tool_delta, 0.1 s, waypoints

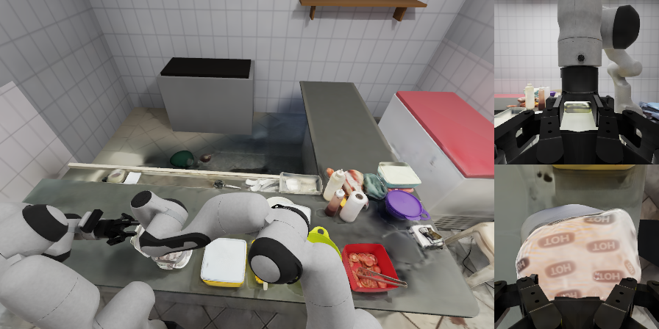R -338 911 407, 1 100 0, -5 0 -100, 71. L -453 809 421, 98 -18 -8, -8 0 -100, 34. Camera 1072, 0 72 69, 100 0 0

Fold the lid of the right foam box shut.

R492494546499499502499 L500500500500499500499
